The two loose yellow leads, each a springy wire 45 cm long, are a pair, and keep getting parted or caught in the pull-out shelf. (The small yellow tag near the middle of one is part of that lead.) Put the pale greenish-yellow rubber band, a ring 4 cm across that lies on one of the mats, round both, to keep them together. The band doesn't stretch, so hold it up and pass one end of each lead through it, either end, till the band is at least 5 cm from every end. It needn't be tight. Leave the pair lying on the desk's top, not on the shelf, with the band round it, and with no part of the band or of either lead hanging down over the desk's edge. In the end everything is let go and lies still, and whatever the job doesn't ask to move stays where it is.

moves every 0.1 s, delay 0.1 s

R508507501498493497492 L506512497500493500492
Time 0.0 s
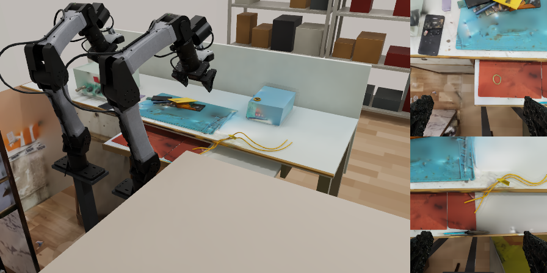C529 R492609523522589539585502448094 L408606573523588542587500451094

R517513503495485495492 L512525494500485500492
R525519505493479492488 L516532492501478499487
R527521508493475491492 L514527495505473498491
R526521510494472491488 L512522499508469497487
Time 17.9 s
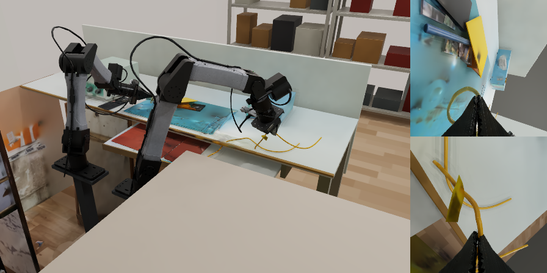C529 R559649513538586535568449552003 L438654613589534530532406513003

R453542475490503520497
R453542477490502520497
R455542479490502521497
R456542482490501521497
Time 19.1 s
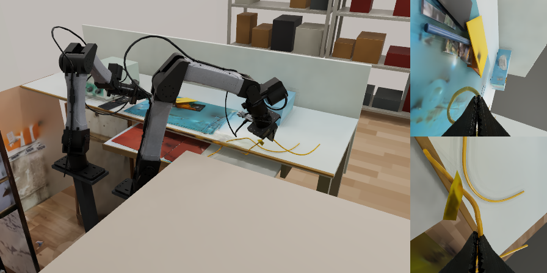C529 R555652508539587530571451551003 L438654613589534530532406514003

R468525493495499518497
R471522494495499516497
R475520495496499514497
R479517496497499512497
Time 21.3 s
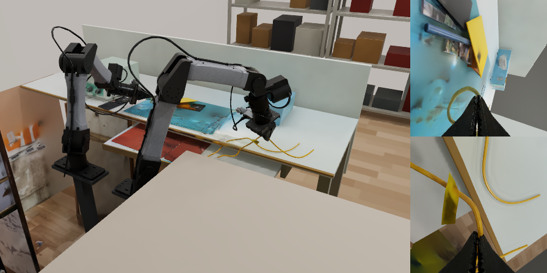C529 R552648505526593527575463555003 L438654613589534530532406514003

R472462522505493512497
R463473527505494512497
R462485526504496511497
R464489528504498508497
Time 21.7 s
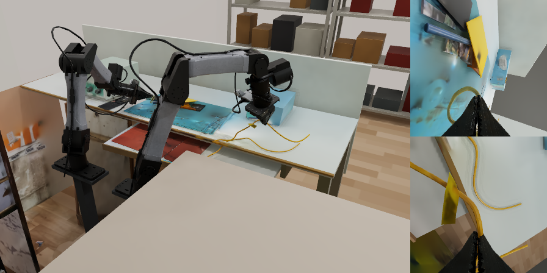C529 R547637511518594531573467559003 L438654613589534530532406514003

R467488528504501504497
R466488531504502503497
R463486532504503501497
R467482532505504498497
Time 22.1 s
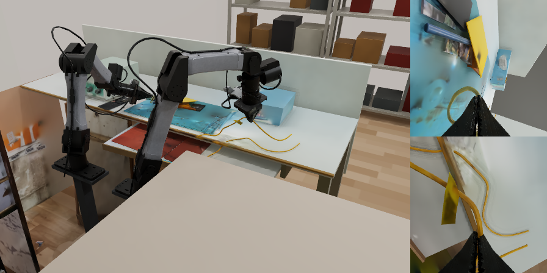C529 R536639521507595530573474563003 L438654613589534530532406514003

R470482531505504497497
R484482521505505495497
R486484521505505495497
R484486522505506495497
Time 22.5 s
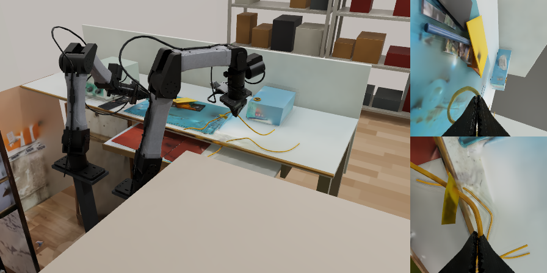C529 R525639531504595531573476564003 L438654613589535530532406514003

R478485529505505495497
R485483522505505494497
R486482522505505494497
R485484523505506495497
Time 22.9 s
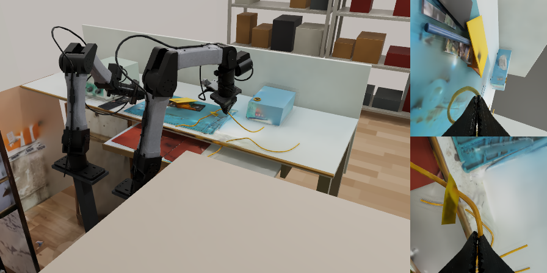C529 R516640539502595531573477565003 L437654613589535530532406514003

R479485529505505495497
R485484523505504495497
R486484522506505495497
R486484524506506495497
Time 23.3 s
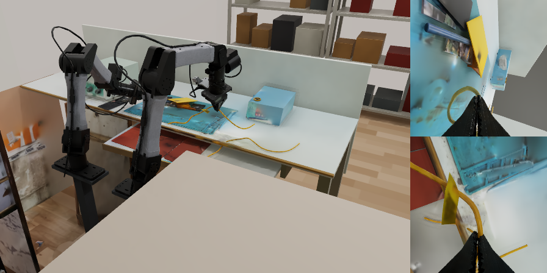C529 R508641547502595531572478566003 L437654613589535530532406514003

R481485530506506495497
R485483525506505496497
R488485526506505496497
R490486528506506496497
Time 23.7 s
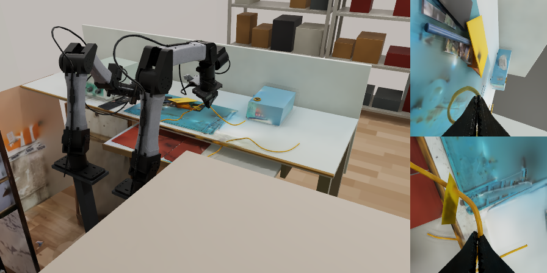C529 R500641555501595531571477566003 L437654613589535530532406514003

R489487533507506496497
R488490543507504496497
R493494547506505497497
R501495539506506497497
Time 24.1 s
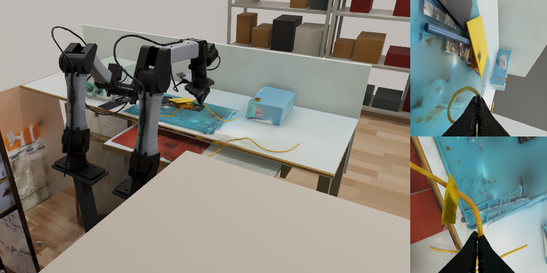C529 R492641563502595532571476566003 L437654613589535530532406514003

R507496539506506497497
R511496541506506497497
R512493535506505496497
R511496533504505497497
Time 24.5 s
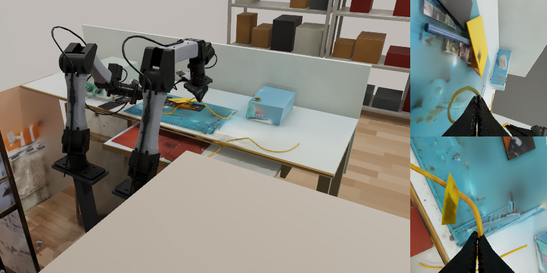C529 R491643574503594533572475565003 L437654613589535530532406514003

R511496530504504497497
R512495532504504498497
R509497520502504498497
R507498515502504499497
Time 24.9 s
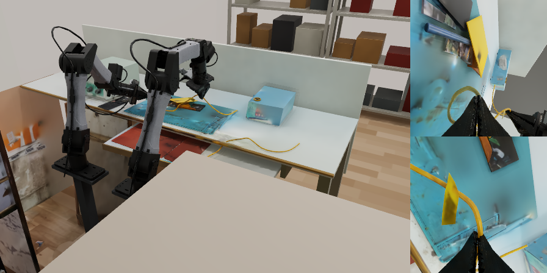C529 R494644584504593536572472564003 L437654613589535530532406514003

R506497512501504499497
R507495514502504499497
R507496514502503499497
R505498511501503499497
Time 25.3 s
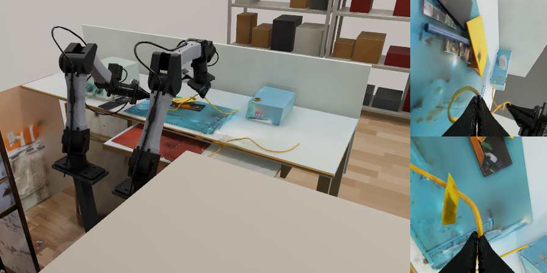C529 R495645587505593536572472564003 L437654613589535530532406514003

R505497510501503499497
R505497511501503499497
R505497511501504499497
R505497508501504499497
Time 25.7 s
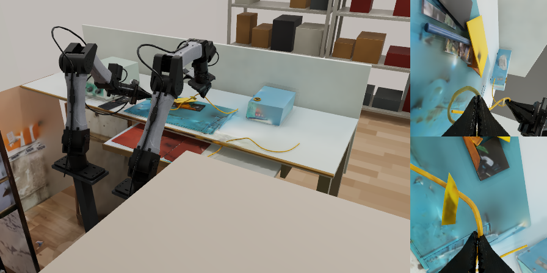C529 R495646590504593536572472564003 L437654613589535530532406514003

R504496504501504499497
R504495502501503499497
R504494502501503499497
R505494502501503499497
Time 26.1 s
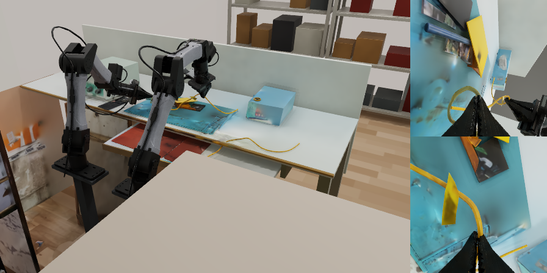C529 R495646591504593535572473564003 L437654613589535530532406514003

R505494503502503498497
R504497502501503499497
R503499501
R502499501
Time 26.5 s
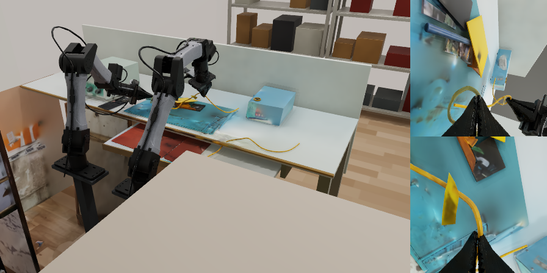C529 R496645592506593536573472562003 L437654613589535530532406514003

R501499501
hold
hold
hold
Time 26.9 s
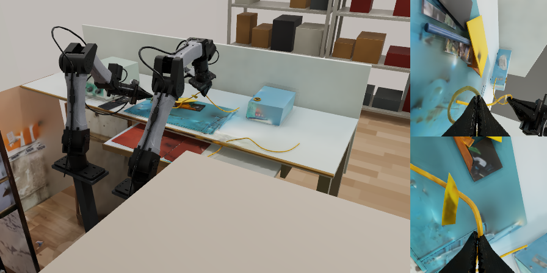C529 R496645592507593536574471561003 L437654613589535530532406514003

R500501500501500502497 L506503498
R500500500502500504497 L511505496
R500501500502500504497 L511505497
R499501499502499505497 L513503498
R497501500503499506497 L511501501503498500500
R497501500503499507497 L510502501503497501500
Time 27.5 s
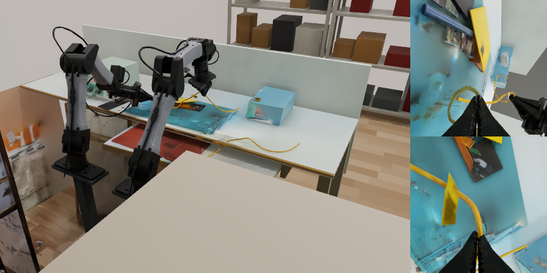C529 R496645592505593537574472561003 L440656610590535527532407516003

R498501500503499506497 L508500503503498500500
R500498501503500505497 L507498504504498500500
R499498501503500504497 L507498504504498500500
R499498501503499503497 L508499502504498500500
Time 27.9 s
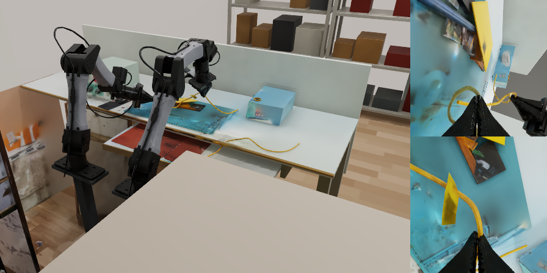C529 R495646592502593537575474561003 L443657609589535527532407516003

R500498500503499503497 L510500501503498500500
R500497501503500502497 L507498503504498500500
R501494502503500501497 L504497505504497500500
R500491503504499500497 L502496507504497500500
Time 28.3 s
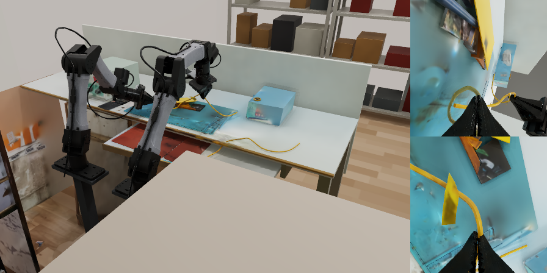C529 R495647591499593536576477561003 L445658607589536527532407516003

R500491503503499499497 L502496506504497500500
R501492502 L502496506504498500500
R501493500 L502496506504498500500
R501493500 L502496505503499500500
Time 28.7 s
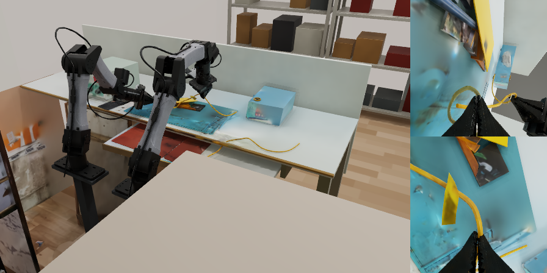C529 R495647592499593538575476561003 L445658608589535529532407515003

R501493500 L501497503
R500493500 L501498502
R500494500 L500499501
R500494500 L500499501
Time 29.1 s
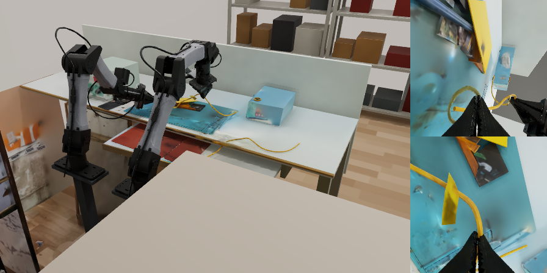C529 R495647592499593538575476561003 L445658609589535530532406514003

R501495500
R501497500
hold
hold
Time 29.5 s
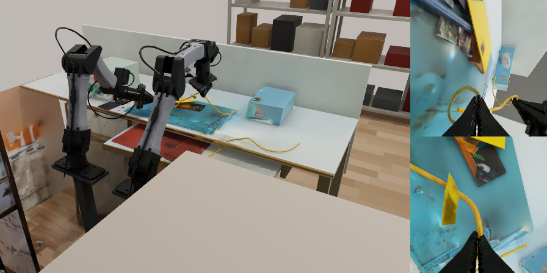C529 R495646592499592539575475561003 L445658609589535530532406514003

hold
L502502498
L504504495
L507506492
L508508490
L508508490
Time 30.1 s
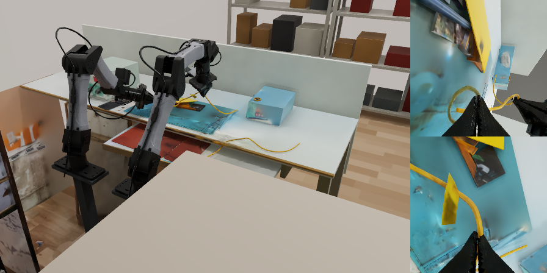C529 R495645592499592539575475561003 L447658608589535530532406513003

L507506493
L506505494
L506504495
L506504494
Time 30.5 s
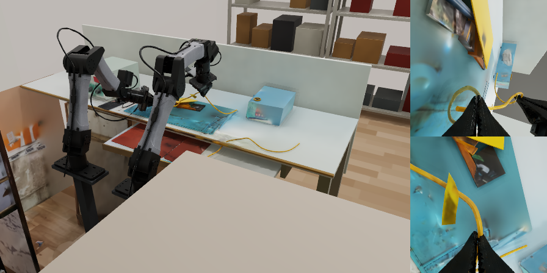C529 R495645592499592539575475561003 L449659606589535529532406513003

L506503494
L504503495
L501502497
L499501498
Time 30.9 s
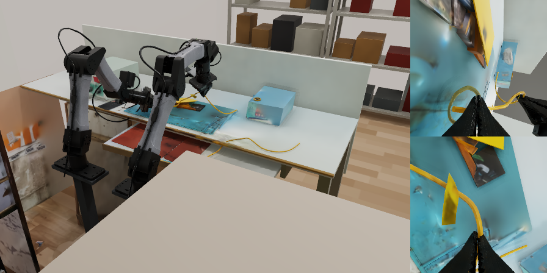C529 R495645592499592539575475561003 L452660604589535529532406513003

L498501498
L498501498
L499501498
hold
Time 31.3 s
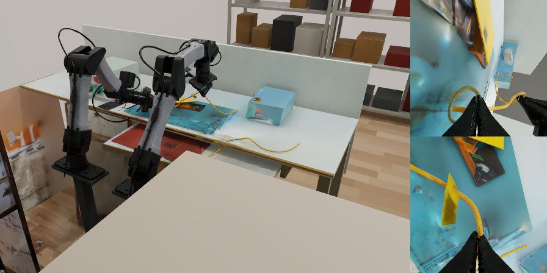C529 R495645592500592539575474561003 L452660604589535530532406514003

hold
L500498500
hold
hold
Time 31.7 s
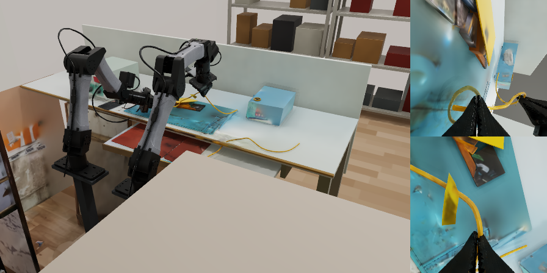C529 R495645592500592539575474561003 L451660604589535530532406514003

hold
hold
R499503501500499500497 L504500495500498500500
R499505502500497500497 L508499491500496500500
R499508503500496500497 L515499488500494500500
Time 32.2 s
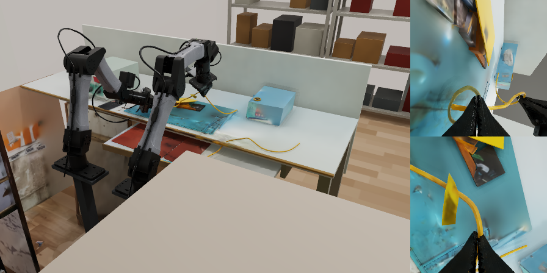C529 R495645592500592539575474561003 L452660603588535531532406514003

R499510504500494501497 L518497490501493500500
R499513506500494501497 L519498493501492499500
R499515507500493501497 L518499496501491499500
R498520509499493501497 L519499497501490499500
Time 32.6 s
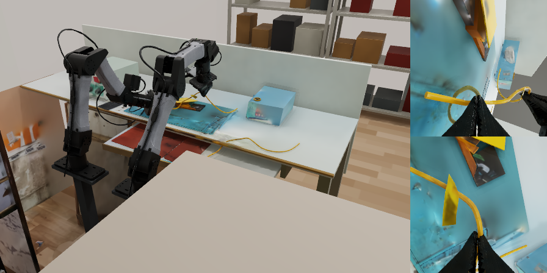C529 R495645592500592539572473564003 L459661597587536534532407516003

R498524510499492501497 L519498497501490500500
R497531510498492501497 L517498499501489500500
R497538510498492501497 L514498501501489499500
R497542510497493500497 L509498504501489499500
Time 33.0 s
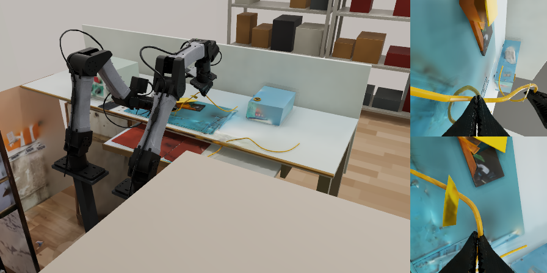C529 R496645593500592540567470568003 L466661593585536539532407518003

R496546509497493500497 L505499505501489499500
R497541508497495500497 L501499507501491500500
R498537507497497500497 L499500507501494500500
R497530506498498500519 L498499507501496500500
